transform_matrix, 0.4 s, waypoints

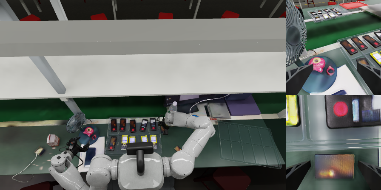R 390 -230 17, 1 17 -99, 100 -8 0, 83. L 261 415 216, 76 -31 -57, -39 -92 -1, 90. Camera -135 3 1391, 55 -4 -83, -6 -100 1
right matrix: 0.076 0.997 0.015 0.390 0.983 -0.078 0.165 -0.230 0.166 0.002 -0.986 0.017; gripper: 0.083
left matrix: 0.525 -0.390 0.757 0.261 -0.234 -0.921 -0.313 0.415 0.819 -0.013 -0.574 0.216; gripper: 0.090

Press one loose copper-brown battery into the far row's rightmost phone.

right matrix: 0.082 0.996 0.016 0.391 0.982 -0.084 0.170 -0.229 0.171 0.002 -0.985 0.015; gripper: 0.058
